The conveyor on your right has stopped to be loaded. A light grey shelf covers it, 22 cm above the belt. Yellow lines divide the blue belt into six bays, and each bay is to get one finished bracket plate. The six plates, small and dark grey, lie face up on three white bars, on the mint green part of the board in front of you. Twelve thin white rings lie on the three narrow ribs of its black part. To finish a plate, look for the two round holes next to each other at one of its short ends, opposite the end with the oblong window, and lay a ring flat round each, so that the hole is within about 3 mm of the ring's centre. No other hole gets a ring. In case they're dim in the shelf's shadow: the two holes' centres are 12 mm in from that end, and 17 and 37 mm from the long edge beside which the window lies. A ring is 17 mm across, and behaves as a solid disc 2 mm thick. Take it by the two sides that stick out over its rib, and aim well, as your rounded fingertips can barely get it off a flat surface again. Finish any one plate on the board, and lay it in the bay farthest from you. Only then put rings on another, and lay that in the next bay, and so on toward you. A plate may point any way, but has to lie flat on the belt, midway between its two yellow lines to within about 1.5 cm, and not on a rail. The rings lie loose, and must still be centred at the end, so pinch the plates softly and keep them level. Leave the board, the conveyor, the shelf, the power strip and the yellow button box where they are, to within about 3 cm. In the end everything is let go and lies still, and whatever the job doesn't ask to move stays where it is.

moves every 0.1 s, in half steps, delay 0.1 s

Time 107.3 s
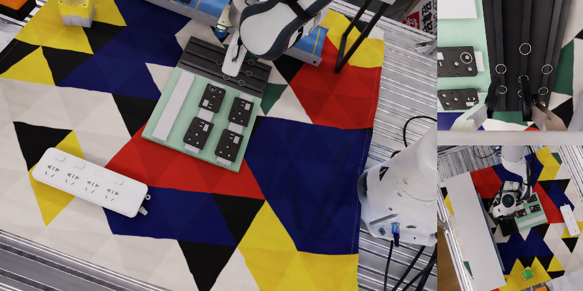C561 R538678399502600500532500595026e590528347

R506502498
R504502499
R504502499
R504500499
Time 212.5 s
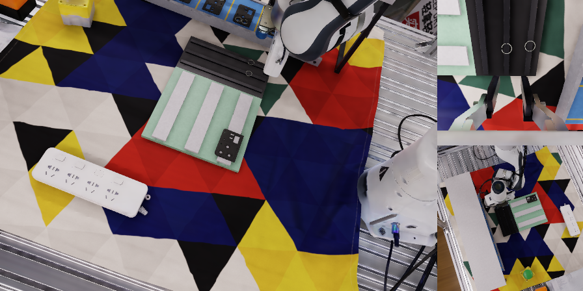C561 R559674399501600501529499596028e601523343

R490524510
R487522510
R487522510
R488520511
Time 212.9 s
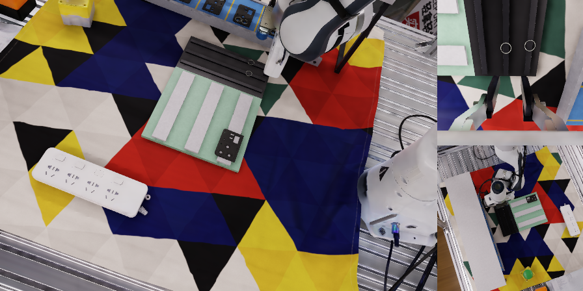C561 R559675399500600501529499596028e600524343

R493518510
R496512508
R498504504
hold
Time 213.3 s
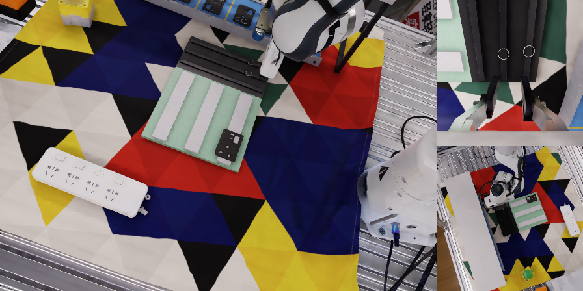C561 R558678401500600500530500595028e597525346

R500492497
R500492497
R502492496
R502492496
R502492496
R502492496
R502492496
R502492496
R502492496
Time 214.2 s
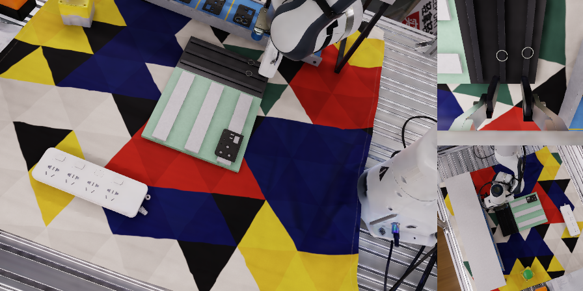C561 R558678401500600500530500595028e597526346

R504494495
R504498495
R504500495
R502500496
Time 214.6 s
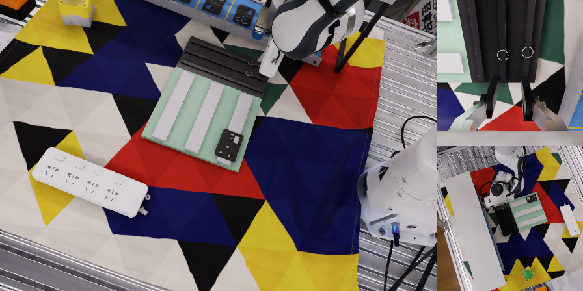C561 R558678401500600500530500595028e597525346

hold
R495502506
R491502512
R479504528
R468506544
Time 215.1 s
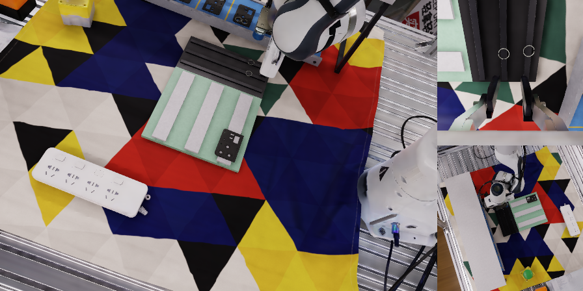C561 R558677400500600500530500595028e598525346

R461514555
R459526561
R466540551
R473554541
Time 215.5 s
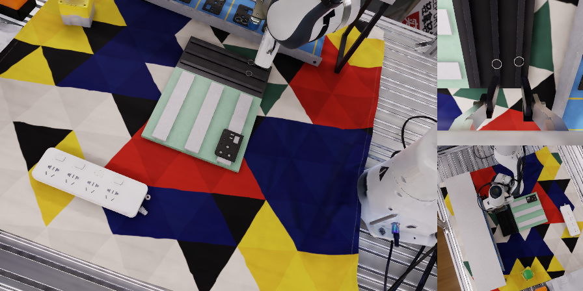C561 R554675406498600501530500595028e597526346

R483556528
R487554520
R490544517
R490534517
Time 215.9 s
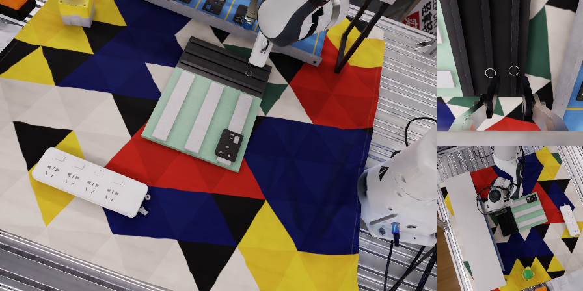C561 R553679408500600500530500595028e593528350

R489528518
R489526518
R489526516
R491528514
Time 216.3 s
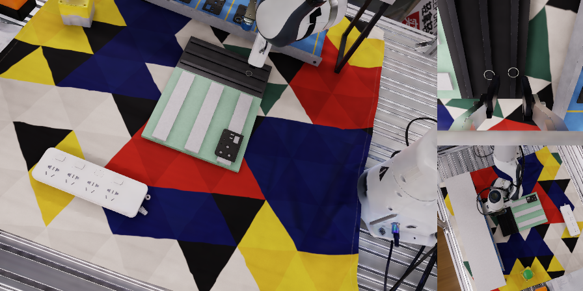C561 R552680409500600500530500595028e592529351

R494526509
R498522504
R500510503
hold
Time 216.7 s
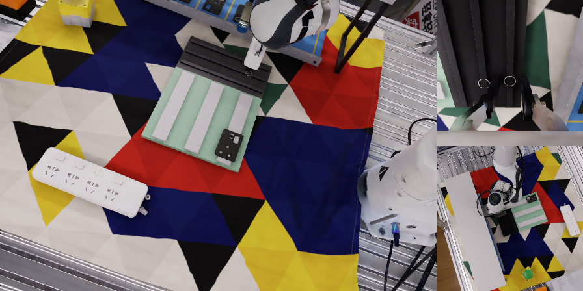C561 R551684410500600500530500595028e589532353

R502494499
R502494496
R502494496
R502494496
R502494496
R502494496
R502494496
R502494496
R502494496
R502494496
R502494496
R502494496500500500485
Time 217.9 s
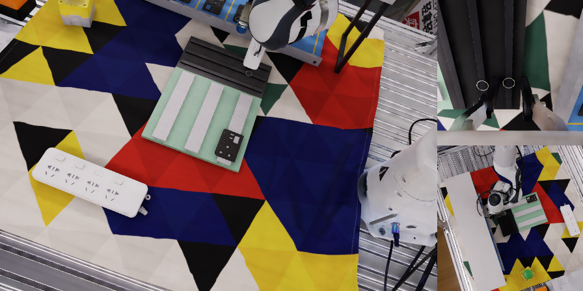C561 R551684411500600500530500595028e589532354

R502494496500500500484
R502494496500500500491
R502496496
hold
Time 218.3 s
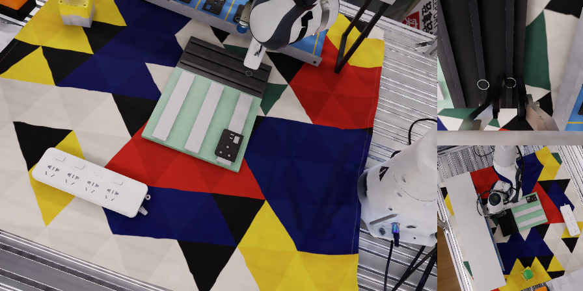C561 R551684410500600500530500595015e589532354

hold
R500492500500500500507
R498486501
R498476501500500500505
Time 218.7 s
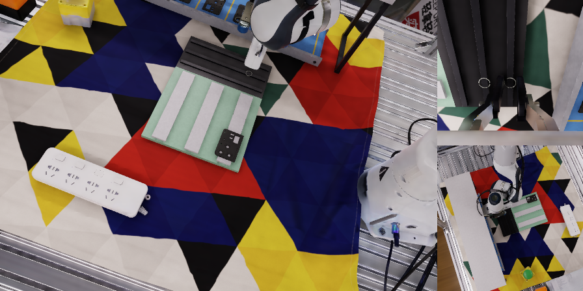C561 R551683410500600500530500595015e590531353

R500470500
R503472500
R504474499
R506482501
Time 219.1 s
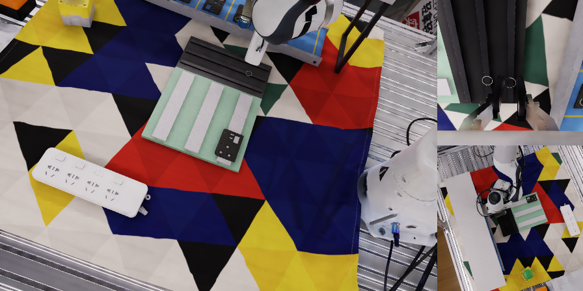C561 R550680410499600500530501595015e592529351

R508486501
R506488498
R504488492
R497486472
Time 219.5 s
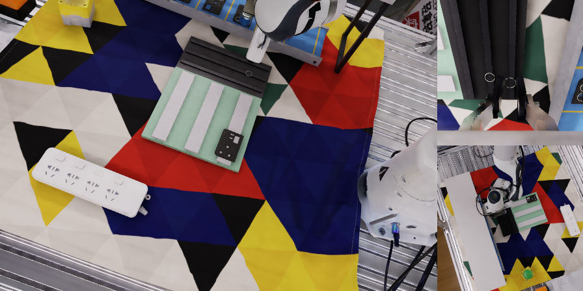C561 R550677409498600499530501595015e594528350

R491486452
R478486418
R472488393
R464490369
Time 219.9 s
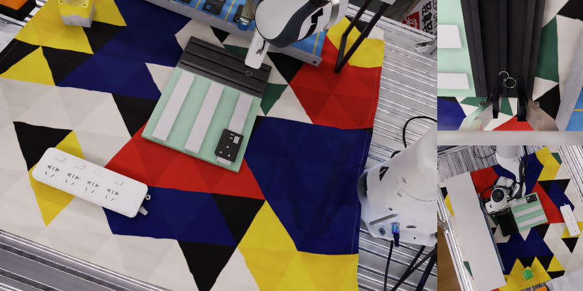C561 R548676402499600498529502596015e595526346

R460494355
R455498348
R454500347
R453502348
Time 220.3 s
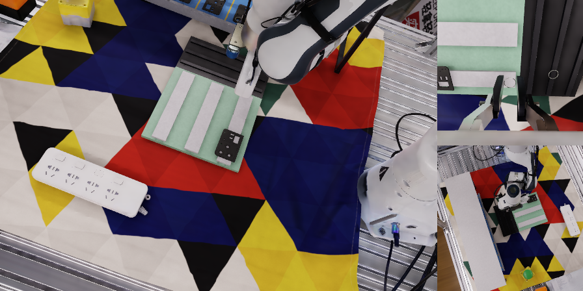C561 R542676380500600498529502596015e595524338

R452504351
R455506361
R455506371
R462508396
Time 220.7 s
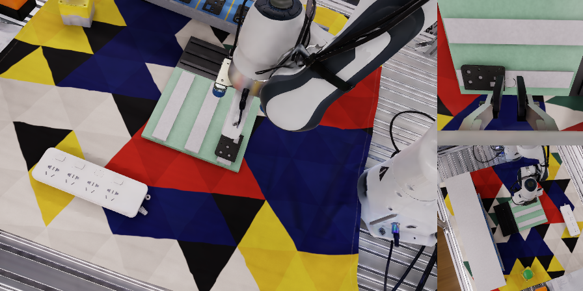C561 R535677356501600498529502596015e595523331

R467510417
R476516448
R481522469
R488526487
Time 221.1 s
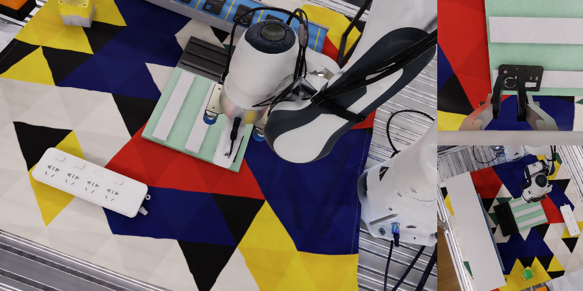C561 R532677343500600498529501596015e593523328

R489528496
R489528498
R489526498
R487524500
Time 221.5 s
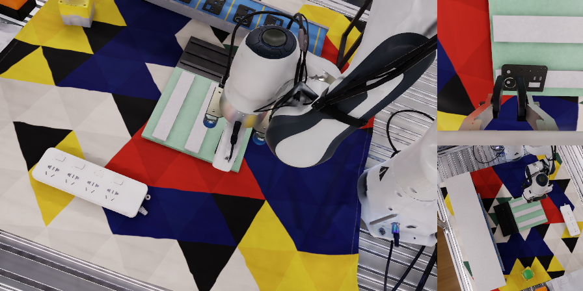C561 R532678342500600499529501596015e593523327

R486522498
R486520498
R487520500
R487516500
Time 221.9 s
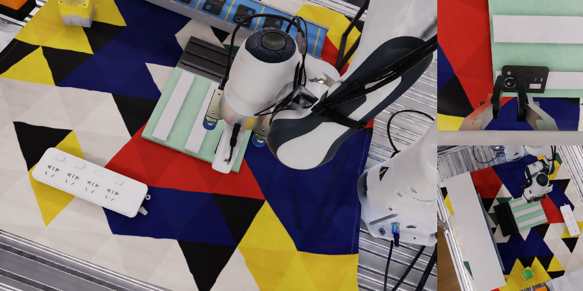C561 R532679342500600500529501596015e591524328

R488510501
R492504503
R497498502
R501494504
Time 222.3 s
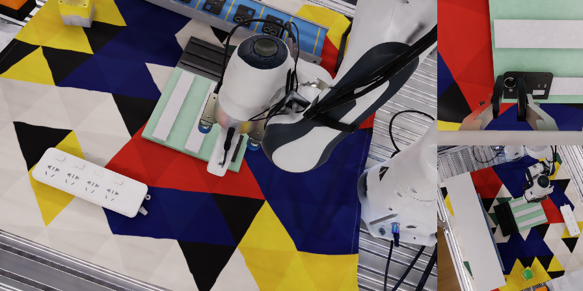C561 R530682342500600500530500595015e588525328

R504494502
R504494502
R506494501
R504494499
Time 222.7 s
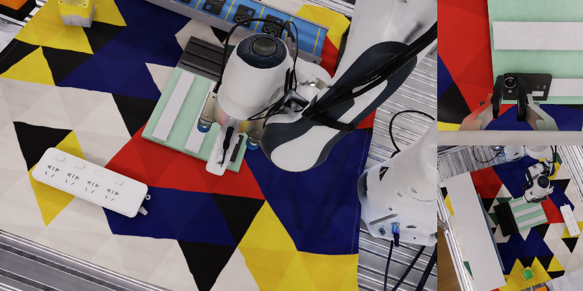C561 R530682342500600500530500595015e588525328

R504494499
R504494499
R504494499
R504494499
R504494499
R504494499
R504494499
R504494499
R503496500
hold
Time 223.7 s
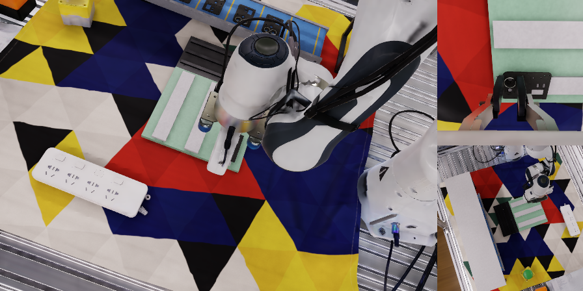C561 R530681342500600500530500595015e588525328

hold
hold
hold
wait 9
R498502501500500500514
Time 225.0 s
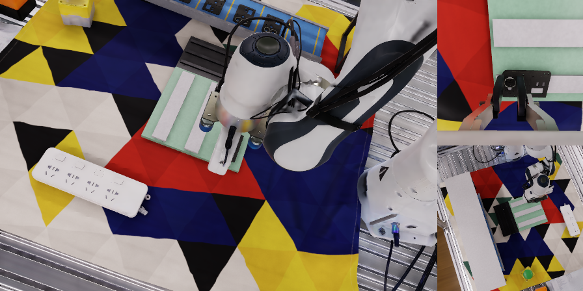C561 R530681342500600500530500595015e589524328

R498502501500500500512
R498502501500500500507
hold
hold
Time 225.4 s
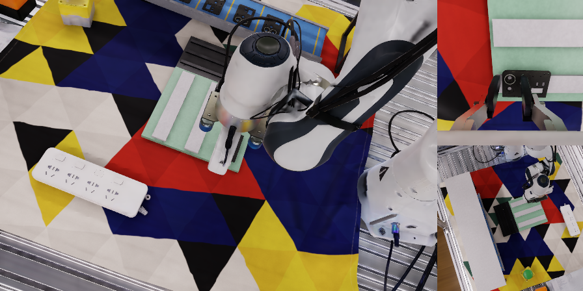C561 R530681342500600500530500595026e589524328

hold
R500494500
R501486502
R511480522
R521474542
R541474577
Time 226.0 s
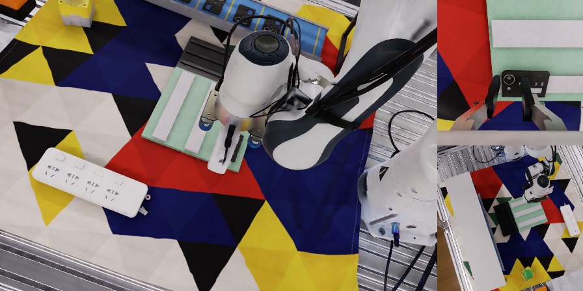C561 R531680343500600500530500595026e590524328

R560478605
R580486635
R595492652
R599494654
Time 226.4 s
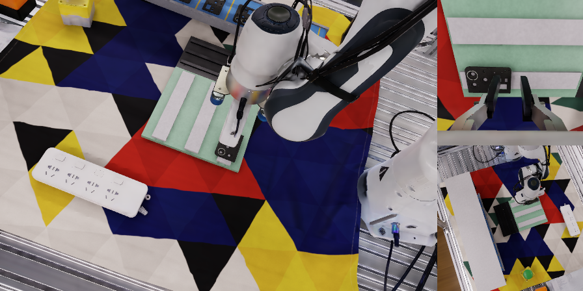C561 R537678359501600501530499596026e593523332

R595494649
R580494625
R562496606
R538496577
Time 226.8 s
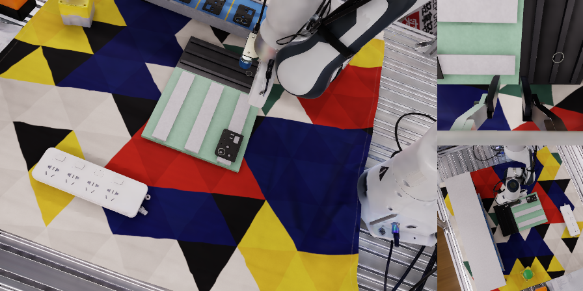C561 R552678383501600501529499596026e597523339

R524500555
R511504534
R506506521
R503508510
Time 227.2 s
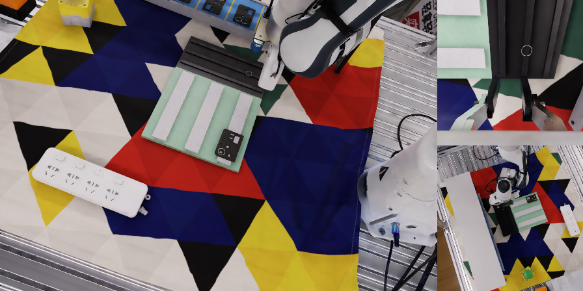C561 R557676392500600501529499596026e599523341

R502510506
R501510504
R500510503
R500510503
R500510503
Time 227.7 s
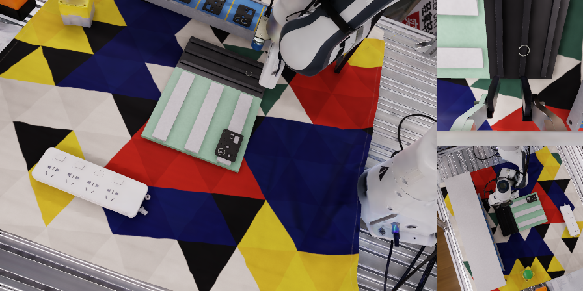C561 R557676393500600501529499596026e600523342

R500510503
R500510503
R498508501
R497506500
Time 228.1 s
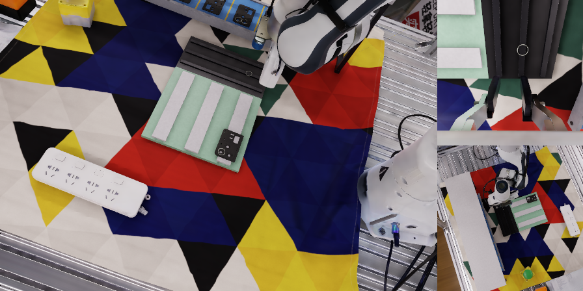C561 R557677393500600500530500595026e599523342

R496502498
hold
hold
hold
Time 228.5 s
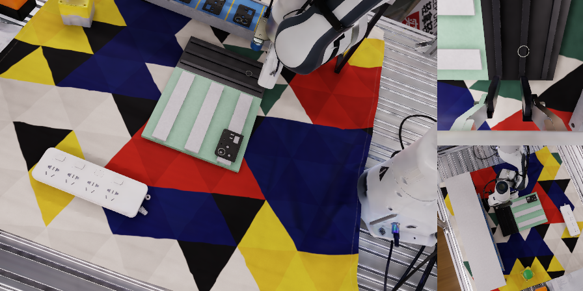C561 R557678393500600500530500595026e598524343

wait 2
R496498505
R490500510
R478502521
R469506531
R463514538
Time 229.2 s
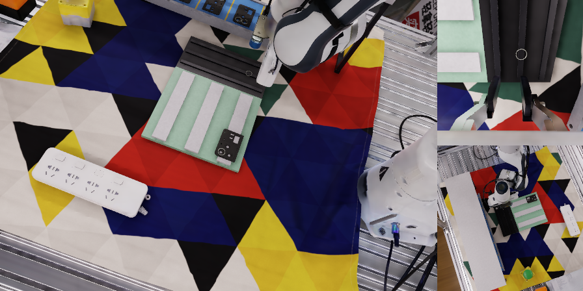C561 R555677394499600500531500595026e598524343

R463522541
R471530532
R481536522
R491534512
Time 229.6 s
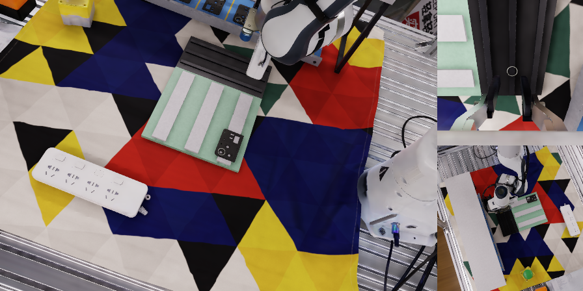C561 R550679400499600501531499595026e594527346

R496528505
R500518503
R500510503
R500504503
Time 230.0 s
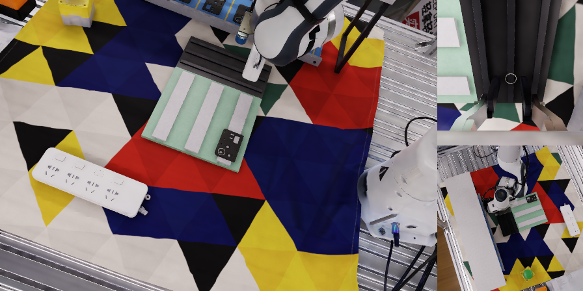C561 R550682400500600500531500595026e591529349

R498502504
R498504504
R500506503
R498508501
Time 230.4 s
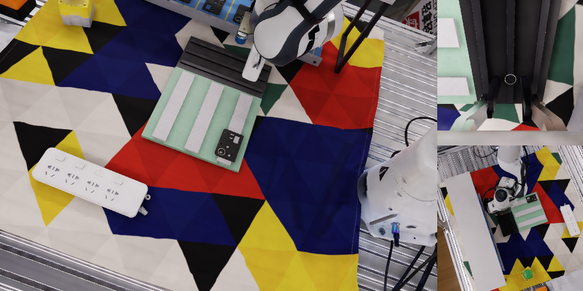C561 R549683400500600500530500595026e591529349

R500508500
R500506500
R500504500
hold
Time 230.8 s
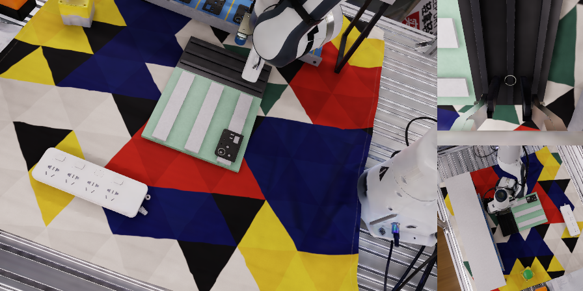C561 R549683400500600500530500595026e590530350

hold
hold
hold
R500502500
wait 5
R500500500500500500486
R500500500500500500486
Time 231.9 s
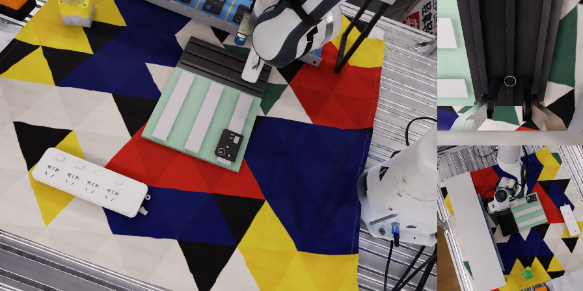C561 R549684401500600500530500595024e590530350

R500500500500500500491
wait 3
R500494500500500500507
R500486500
R500478500500500500505
R502472499
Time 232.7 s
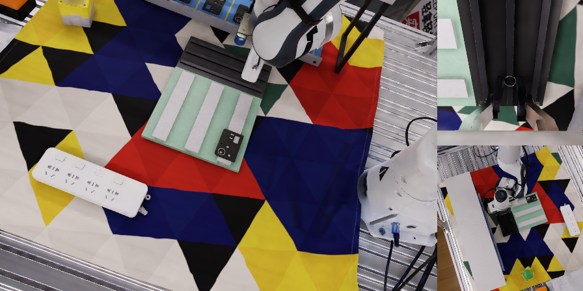C561 R549684401500600500530500595015e590530350

R500462487
R499452476
R495448444
R489446413
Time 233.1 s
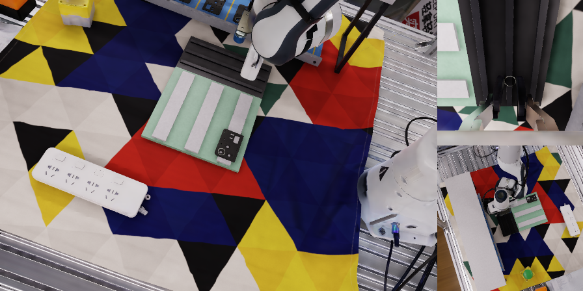C561 R548682401499600500530500595015e590529349

R485454374
R483460345
R483468328
R484474324
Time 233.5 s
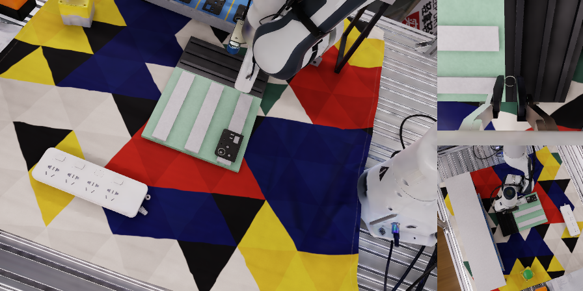C561 R543679386500600499530501595015e592526342

R484478326
R485482331
R486484345
R487486360
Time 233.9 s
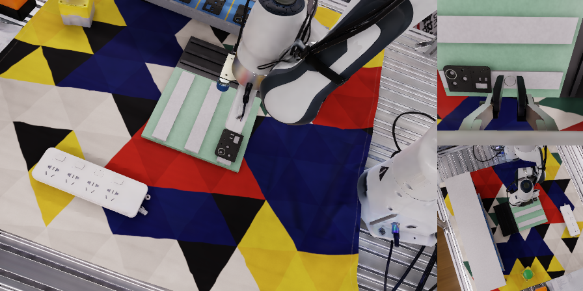C561 R538679361500600498530501595015e593524334

R492490386
R497492410
R504498439
R508502461
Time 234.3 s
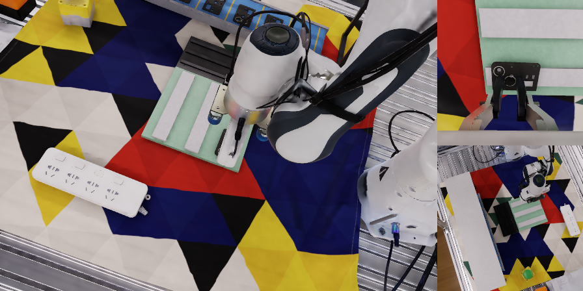C561 R534680344500600498530501595015e592523329

R512506479
R512508489
R511508492
R510508490
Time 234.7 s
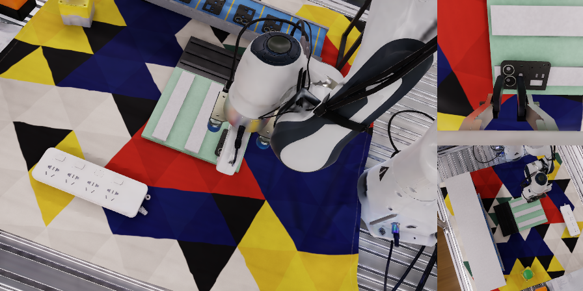C561 R534680341499600499530501595015e591523328

R510504490
R510502490
R508502491
R508500491
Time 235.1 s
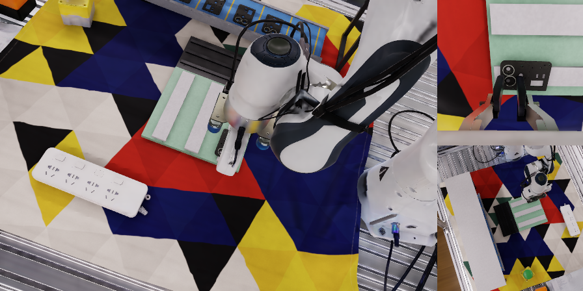C561 R534681341500600499530501595015e591524328

R510500493
R509500496
R507500500
R502498503
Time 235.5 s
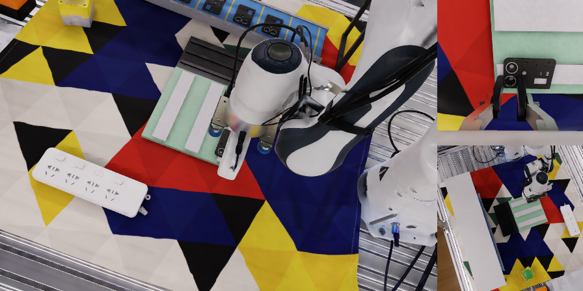C561 R535681340500600500530500595015e591524328

R501496504
R500496503
R498496501
R497496500
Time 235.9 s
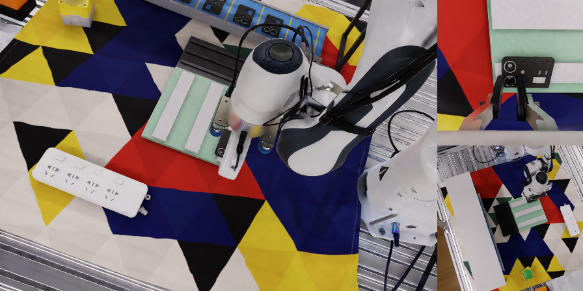C561 R535681340500600500530500595015e591524328

R497496500
R497496500
R497496500
R497496500
R497496500
R497496500
R497496500
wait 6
R504500499
R504500499
hold
hold
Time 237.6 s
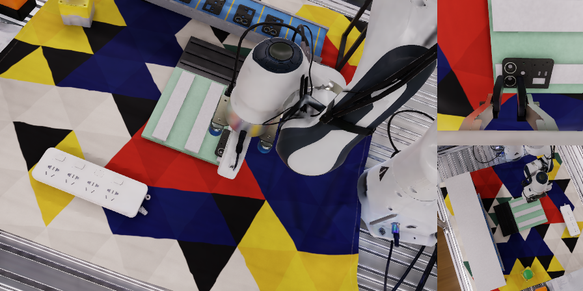C561 R535681340500600500530500595015e591524328

hold
R502500499500500500514
R502500499500500500512
R502500499500500500508
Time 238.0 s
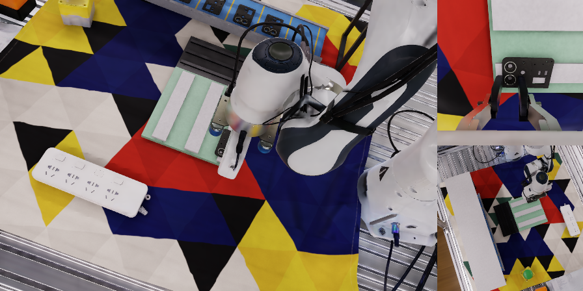C561 R535681340500600500530500595023e591524328

hold
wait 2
R500492500
R500482500
R501480502500496497539
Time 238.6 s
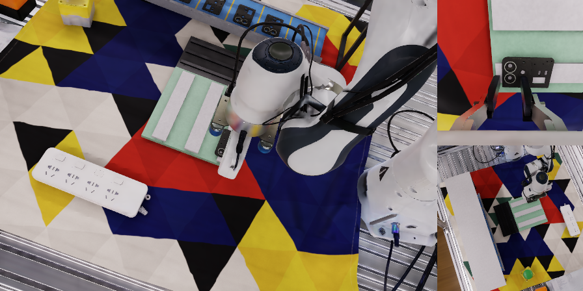C561 R535681340500600500530500595027e591523328

R500480503502490496539
R501484504506478488526
R499488508511466482507
R497492512515450471500
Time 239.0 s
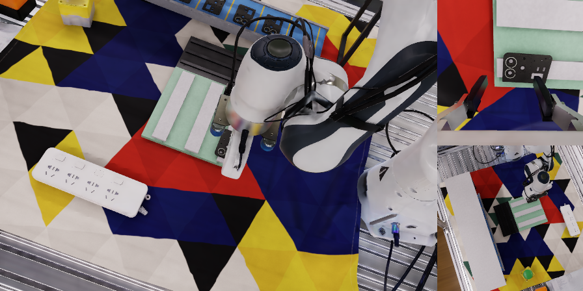C561 R537678340504600502523497597065e594522327

R489494516519440466500
R485496516521428459500
R483500518522420456500
R482506516521412452500
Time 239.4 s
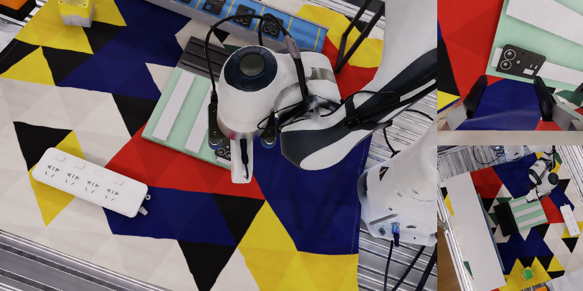C561 R538675342519597516492485599065e595522325

R482516513520410447500
R483524510521410444500
R482530506519410443500
R481534504519412443500
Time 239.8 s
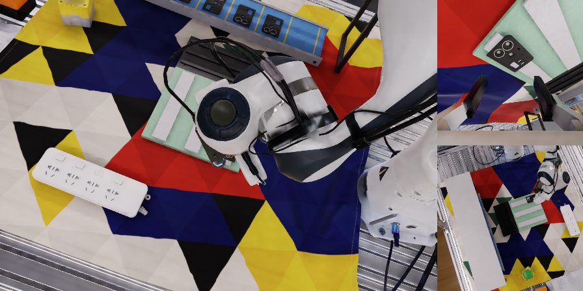C561 R538671345529587541447479582065e592523322

R482534503518416444500
R484534502515426451500
R487532502512436456500
R488532501508452464500
